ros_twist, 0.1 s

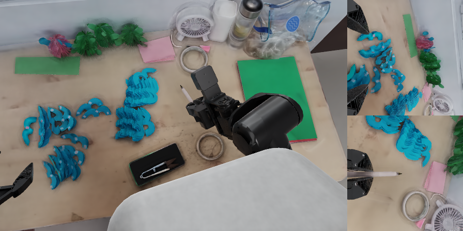R 402 -43 80, 44 26 -86, 47 -88 -2, 9. L 268 448 139, 75 -31 -59, -39 -92 -1, 92. Camera 151 34 920, 25 -2 -97, -6 -100 0

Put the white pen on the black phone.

right_twist: {linear: {x: -0.094, y: 0.113, z: 0.021}, angular: {x: 0.13, y: -0.11, z: 1.12}}
right_gripper: {position: 0.000}
left_twist: {linear: {x: 0.000, y: 0.000, z: 0.000}, angular: {x: 0.00, y: 0.00, z: 0.00}}
left_gripper: {position: 0.092}
